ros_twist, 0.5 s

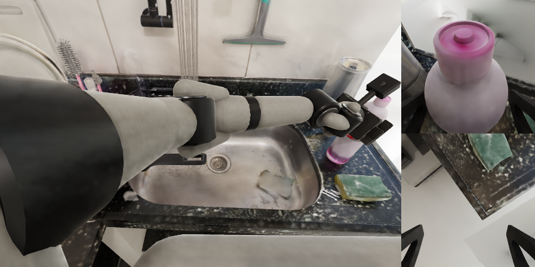R 231 -460 360, 13 16 -98, 80 -60 1, 89. L 464 -383 328, 32 -85 -41, -94 -35 0, 86. Base. Camera 65 60 682, 70 0 -72, 1 -100 1

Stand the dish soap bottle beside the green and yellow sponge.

right_twist: {linear: {x: 0.000, y: 0.000, z: 0.000}, angular: {x: 0.00, y: 0.00, z: 0.00}}
right_gripper: {position: 0.090}
left_twist: {linear: {x: -0.053, y: 0.101, z: 0.066}, angular: {x: -0.03, y: 0.00, z: -0.04}}
left_gripper: {position: 0.086}
cmd_vel: {linear: {x: 0.000, y: 0.000}, angular: {z: 0.000}}
